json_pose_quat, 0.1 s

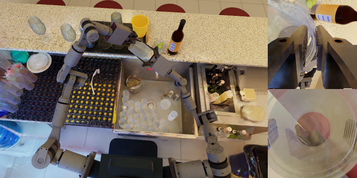R 606 -12 810, 38 84 39, -68 54 -50, 75. L 625 15 870, 35 -64 -68, 36 -58 73, 9. Camera 20 -3 1602, 39 2 -92, 7 -100 1
{"right": {"position": [0.606, -0.012, 0.810], "rotation": [0.799, -0.419, 0.363, 0.233], "gripper": 0.075}, "left": {"position": [0.625, 0.015, 0.870], "rotation": [0.388, 0.885, 0.243, 0.089], "gripper": 0.009}}

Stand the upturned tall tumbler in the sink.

{"right": {"position": [0.604, -0.018, 0.813], "rotation": [0.755, -0.478, 0.396, 0.211], "gripper": 0.033}, "left": {"position": [0.628, 0.022, 0.863], "rotation": [0.449, 0.854, 0.259, 0.045], "gripper": 0.000}}
